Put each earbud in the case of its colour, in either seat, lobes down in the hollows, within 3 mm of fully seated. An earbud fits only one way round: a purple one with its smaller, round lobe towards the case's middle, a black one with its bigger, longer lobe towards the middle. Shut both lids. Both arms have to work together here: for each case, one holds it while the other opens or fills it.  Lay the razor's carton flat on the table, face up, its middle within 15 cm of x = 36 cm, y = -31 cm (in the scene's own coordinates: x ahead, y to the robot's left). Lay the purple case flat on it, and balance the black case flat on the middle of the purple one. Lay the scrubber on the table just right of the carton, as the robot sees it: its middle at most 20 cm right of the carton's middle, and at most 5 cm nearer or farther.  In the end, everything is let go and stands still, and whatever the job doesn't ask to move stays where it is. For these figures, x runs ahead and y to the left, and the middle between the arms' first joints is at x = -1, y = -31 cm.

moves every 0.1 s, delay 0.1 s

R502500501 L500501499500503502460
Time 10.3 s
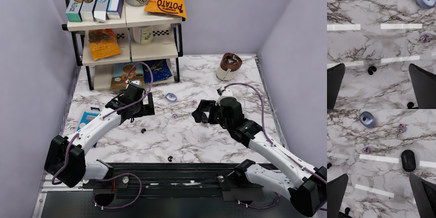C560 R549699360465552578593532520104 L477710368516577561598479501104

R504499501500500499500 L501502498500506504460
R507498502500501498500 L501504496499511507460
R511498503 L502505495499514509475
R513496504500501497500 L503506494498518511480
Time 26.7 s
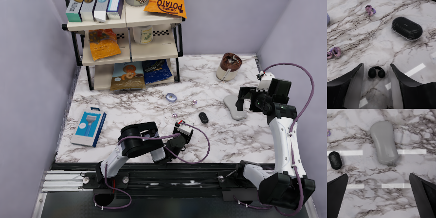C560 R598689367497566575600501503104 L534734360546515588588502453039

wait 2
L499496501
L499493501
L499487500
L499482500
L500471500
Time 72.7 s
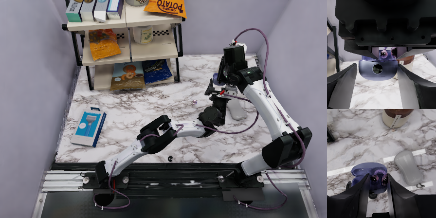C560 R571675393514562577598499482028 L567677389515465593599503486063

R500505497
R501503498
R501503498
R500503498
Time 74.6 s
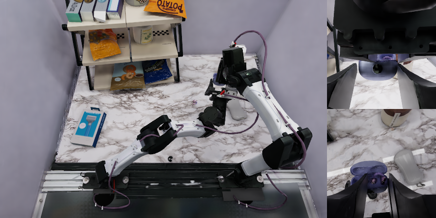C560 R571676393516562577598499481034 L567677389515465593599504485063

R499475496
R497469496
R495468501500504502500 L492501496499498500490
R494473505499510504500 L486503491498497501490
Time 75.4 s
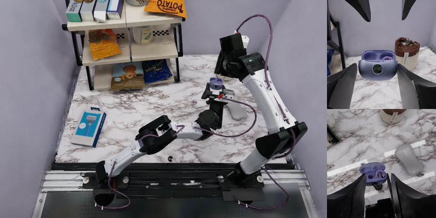C560 R568665393522568570595502468041 L562682385514469594599510488063

R506511507495531509500 L456477471494488498490
R507516507496532510500 L455481473494487499490
R508523507496531511500 L457485477493487500490
R509528507496531511500 L459488480493488502490
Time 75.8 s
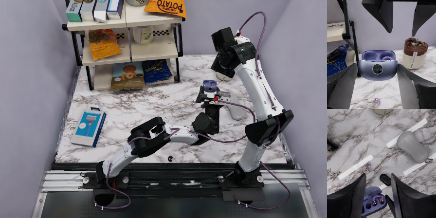C560 R567670394532576557583507444041 L552674377506471596600508496063

R507534507497530513500 L463487483493490502490
R507537510498531514500 L464485485494491502490
R503542510498529515500 L468484488495492502490
R497549508496527516500 L471486490496494502490
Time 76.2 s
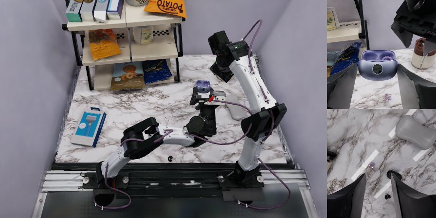C560 R569679394537582545564513425041 L543668373499474597600508503063

R495542508496521513500 L478493493496495502490
R491542510497520513500 L480496495497497503490
R489541512498520514500 L481496497498498502490
R490538511498518513500 L482497497498499503490
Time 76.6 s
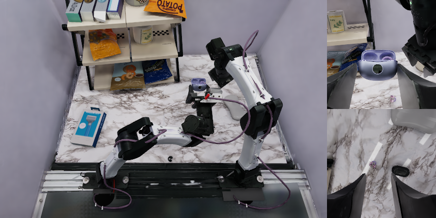C560 R567691393534588533548513413041 L539664372498474597600507504063

R488543511497519513500 L481494499499500502490
R486545512497520514500 L481492501500502501490
R486540511497518513500 L483495503
R484542511496518514500 L483495506502504501490
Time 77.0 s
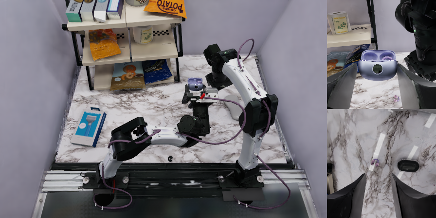C560 R564703393529593522533512406041 L534661371498474596600506504063

R482543512495519514500 L483496509503506501490
R484539511495517513500 L485499508503506502490
R481541511493518513500 L485498509503507502490
R481539510493517513500 L487497508503508501490
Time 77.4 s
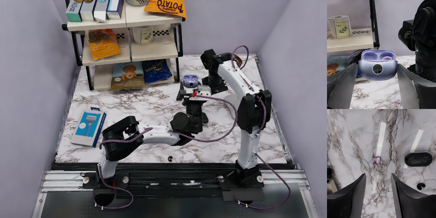C560 R559714394521597514519510402041 L530659373501470595600504500063

R482537510493517512500 L487500508502508501490
R487526509496513509500 L491502506501506501490
R489521509497512508500 L493503506501506501490
R490517508497511507500 L495506505501506502490
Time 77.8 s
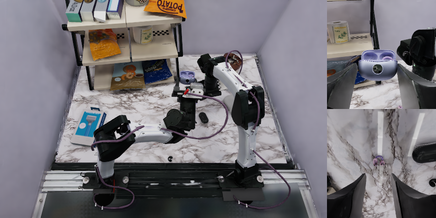C560 R554722395513599506507506400041 L527656375506467594600502494063

R490519507496510507500 L493508505500505503490
R491521507496509506500 L492506505500504502490
R491517508497508505500 L492504504500504501490
R492513508498507505500 L493504503500503501490
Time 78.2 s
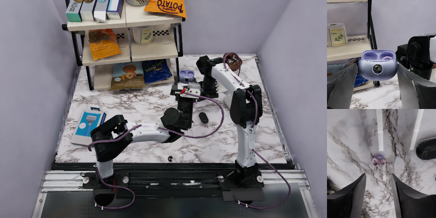C560 R551726396509600502500502400041 L526656376511465593599503489063

R493512508498507504500 L493506504499503502490
R492512508498507504500 L492507504499502502490
R492512509498506504500 L492508504499502502490
R494509509499505504500 L492507503
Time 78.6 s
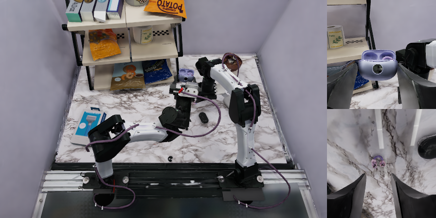C560 R550729395507600498496499400041 L525656377513464592599502487063

R496505510501504503500 L494507502
R497502510501503502500 L494507501
R497501509501503502500 L494508501498500502490
R498501509501503502500 L493508501498500502490
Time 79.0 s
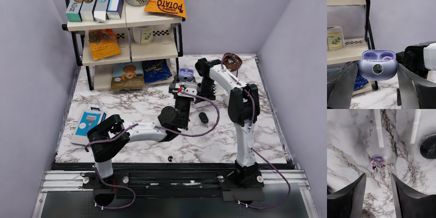C560 R549730395506600498495498400041 L525656377514464592599503486063

R498501509501503502500 L494507502
R499502507 L496504502
R500502505 L499502501
R501502503 L501502500
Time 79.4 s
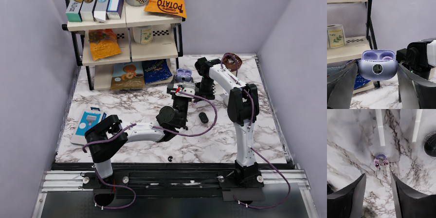C560 R548730397504600498493499400041 L523657378514465593599503486063

R501500502
R501499502
hold
hold
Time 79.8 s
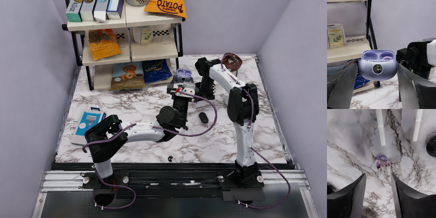C560 R548730398504600499492499400041 L523657378514465593599504486063

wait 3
R503505496500496499500
R505509493500493499500
R506510492500493499500
R506512491499494499500
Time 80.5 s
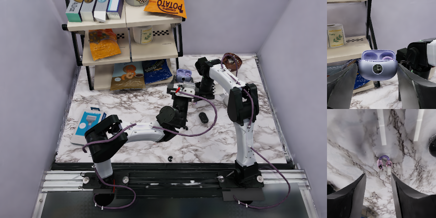C560 R549732397504600499494499400041 L523657378514465593599504486063

R504508494500495500500
R503507496501496500500
R503508494500496500500
R502509494500497499500
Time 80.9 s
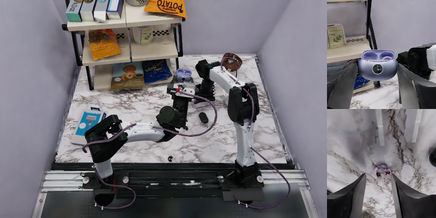C560 R549735397504600499495499400041 L523657378514465593599504486063

R502507494500497499500
R502506494499497499500
R502507493499497499500
R502506493499497499500
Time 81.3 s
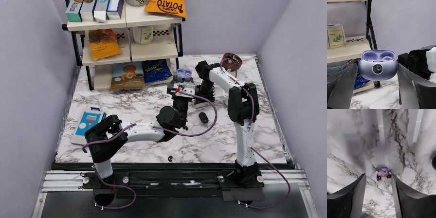C560 R549736398503600500495500400041 L523657378514465593599504486063

R502506492499497499500
R502505492498497499500
R503504492498497499500
R503503492498497499500
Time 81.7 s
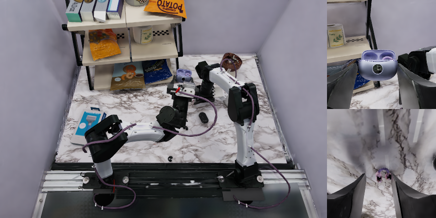C560 R549737398503600500495501400041 L523657378514465593599504486063

R502503492498497499500
R502503492498497499500
R502501495
R501499497
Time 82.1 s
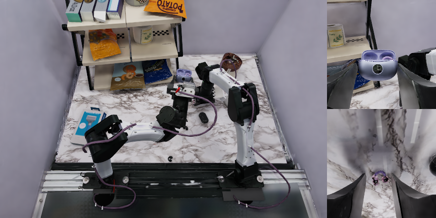C560 R550738396504600498497498400041 L523657378514465593599504486063

R500497499
R500497499
R500497499
R500498499
R500498499
R500498500
R500498500
R500498500
R500498500
R499497500
R497496500
R497497500
R498498500
R500498501500501500495
R500498501501501500495
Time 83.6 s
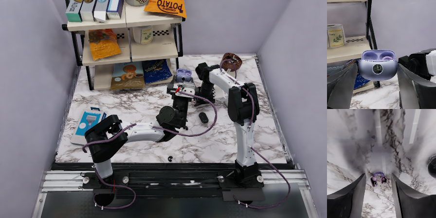C560 R550738396504600498498498400041 L523657378514465593599503486063

R500498501500501500492
R500498501501501500492
R499498501501501500492
R499498501501501500492
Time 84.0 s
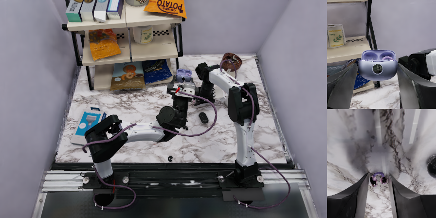C560 R550738396504600498498498400030 L523657378514465593599503486063

R499498501501501500492
R500498501501501500492
R500499501500501500492
R500500501500501500495
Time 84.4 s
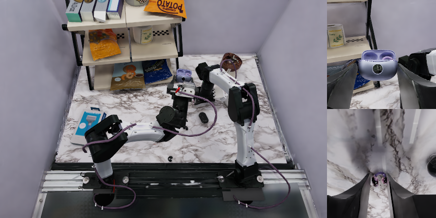C560 R550738396504600499498499400026 L523657378514465593599503486063

R500501501500501500495
R500501501500500500506
R500501500
R500500500
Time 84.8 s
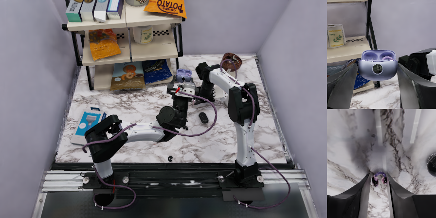C560 R550738396504600499498499400026 L523657378514465593599503486063

R500500501
R500495501 L500500500499501501490
R500488501 L500500500499503502490
R499477501 L500501501498505504490
R499466502 L500500500498507505490
R502456506505496498500 L498496501497508505490
R507452506507492495500 L496492501497508504490
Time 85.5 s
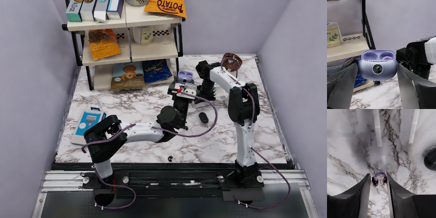C560 R550732396504600499498499400026 L525660378521469593598509481063

R512449508511486492500 L497492501497509503490
R515448509513481490500 L500496500496509504490
R512463507510484491500 L500500500496507503490
R514463509510483490500 L502502500496506503490
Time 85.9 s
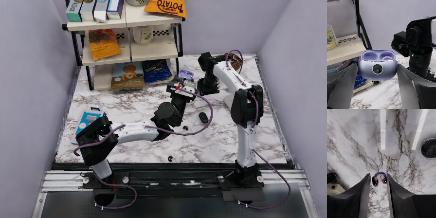C560 R553718399510599510508509401026 L526659378530472591595513473063

R515463511510481489500 L502502499496506502490
R513468511509483490500 L500499500497505501490
R514461513511482490500 L501498499497504500490
R516455514512481489500 L502497498497503499490
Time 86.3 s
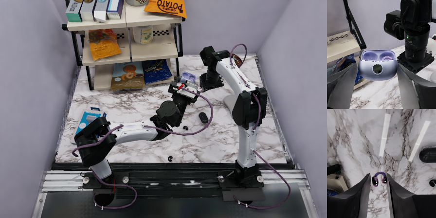C560 R557710401516597519522515404026 L528663377536477590593516467063

R514459513511483490500 L501495499497502499490
R515455514511482489500 L505496498497502498490
R516454513511480488500 L510496497497502497490
R514460512509483489500 L510493497498501496490
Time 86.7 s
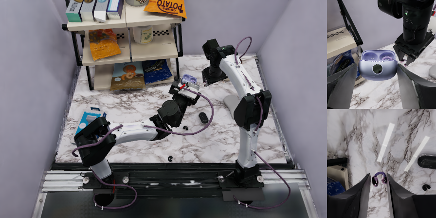C560 R559699404520593530538521410026 L529666377538482591592518465063

R513458510510481487500 L517495497499500496490
R512454507511480486500 L523499497499499495490
R510461506509483488500 L519498498499498495490
R508455504511482487500 L520499499499496494490
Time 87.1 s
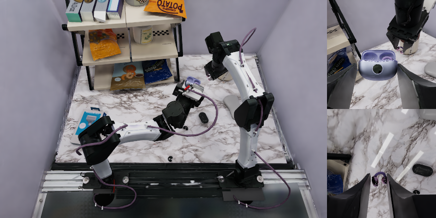C560 R562689405523588541554523419026 L536670376542485590590519461063

R505452502512480486500 L521496501500493492490
R501451497513477484500 L528495503501491489490
R497447495514475483500 L533500504502490489490
R495448494514474483500 L533501509503489489490
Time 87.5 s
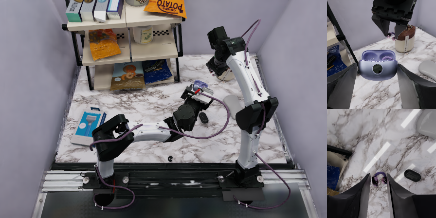C560 R563677403524582552570521432026 L546675376539485591592517464063

R494453495514474483500 L531497514504487489490
R496469501511481486500 L518488513504489489490
R495476501509481486500 L516485515506489489490
R494479500509480485500 L517484517507489489490
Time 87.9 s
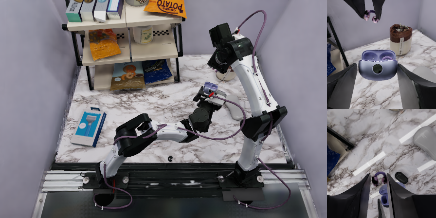C560 R561665398522574564585518451026 L556681379531482593594515471063

R492481498509478483500 L522483522509488487490
R490479497510477483500 L521490524509488489490
R493481502511479485500 L513492522508489491490
R496488507510481487500 L507489519508490492490
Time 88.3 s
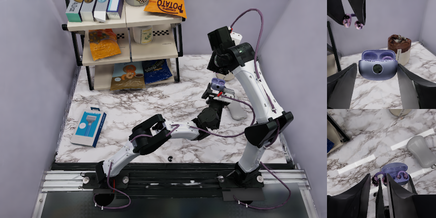C560 R559662393518569570595506470026 L567681386523471593597509479063

R501501514508487490500 L498484513506492493490
R502508519507491494500 L492481510504494493490
R502510522507495497500 L488483508502495495490
R501508523507496500500 L489484507501495495490
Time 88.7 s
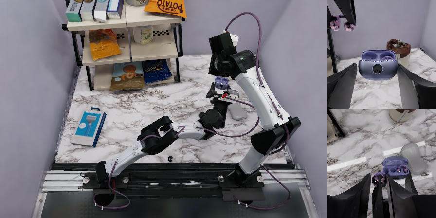C560 R560666392517568572598497480026 L569681387520467592598508482063

R500501521507497501500 L490485507501495495490
R499497520507497502500 L490485507500496495490
R498496518507497502500 L492488506500496496490
R498499516506497502500 L494495504500497498490
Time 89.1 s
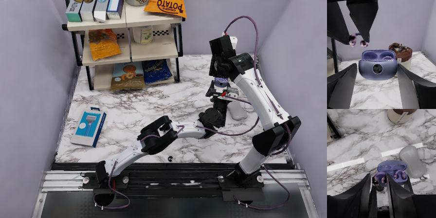C560 R562668394517566573598497480026 L568678388516466592599505485063

R499502516506497502500 L497496502
R499502516505497502500 L500498499
R499500516506497503500 L502501499
R497497515506497503500 L502501499
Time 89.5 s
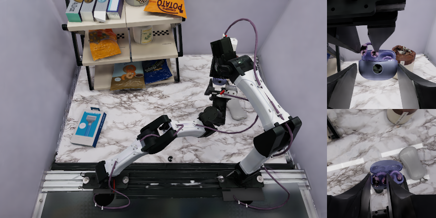C560 R563671395517566573598496480024 L566677389513465593599503487063

R496495514506497502500 L502501499
R495493513506497502500 L502502499
R495493513505498502500 L502501499
R495494512505498502500 L502502499
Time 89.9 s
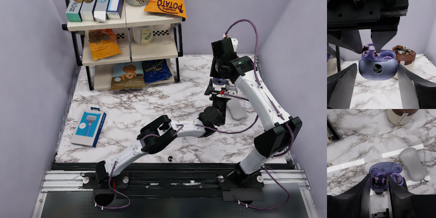C560 R563671396516566574598497481024 L566677389513465593599503487063

R496494511504498502500 L502501499
R497496510503498501500 L502501499
R498498507 L502501499
R499499504 L502501499
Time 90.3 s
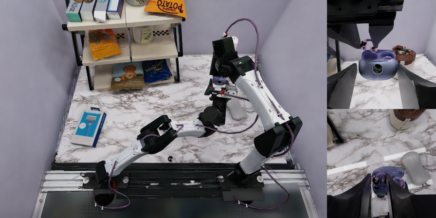C560 R563670398514563576598499483024 L566677389513465593599503487063

R499500502 L502501499
R499501501 L502501499
L502502499
L501502499
L501502500
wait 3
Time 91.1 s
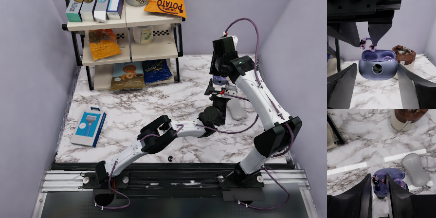C560 R562670399514563576599499483024 L566677389513465593599503487063

hold
hold
hold
R501501499500501500506
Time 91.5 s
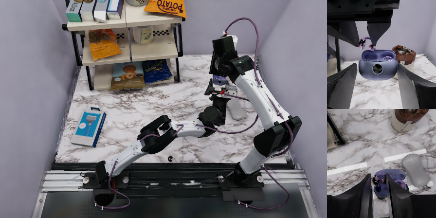C560 R562670399514563577599499483024 L566677389514465593599503487063

hold
R502501498501500501500
R503502497
R502505495
R502508493
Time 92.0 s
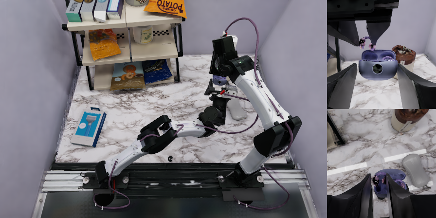C560 R562670399514563576599499483024 L566677389514465593599503487063

R501508492
R500504491503499502500
R499500492504499502500
R499499492505500503500
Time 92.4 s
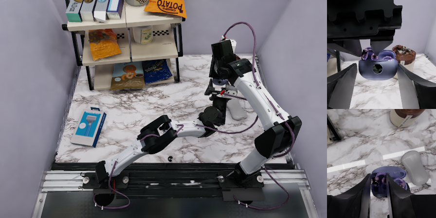C560 R563675397514565575599498483024 L566677389514465593599503487063

R499499494504500502500
R499500495503500502500
R499501495503500502500
R499502494503500502500
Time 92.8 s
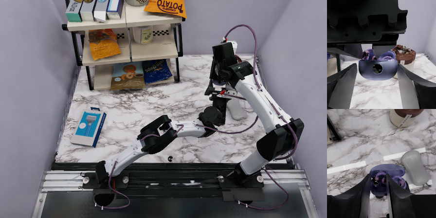C560 R563675396514564576599499483024 L567677389514465593599504487063

R499502493503500502500
R498502494 L499498499
R498501495 L499497499
R498501495 L499498499
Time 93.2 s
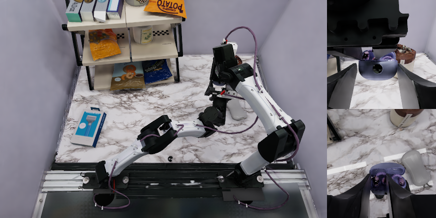C560 R563675396513563577599499483024 L567678389514466593599504487063

R498500495 L499498500
R498500495 L499498500
R498500496 L499498500
R499500496 L499498499
R499500496 L499498500
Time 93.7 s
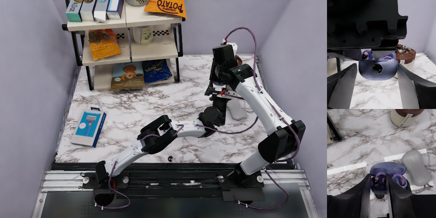C560 R563676395513563577599500484024 L567678389514466593599504486063

R500499498 L499498500
hold
hold
hold
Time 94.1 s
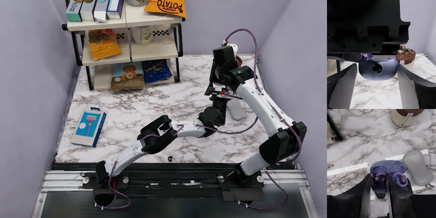C560 R563676395513562578599501483024 L567677389514465593599504486063

hold
R500500500
R499500500
R498500500500500499514
R498500500500500499505
hold
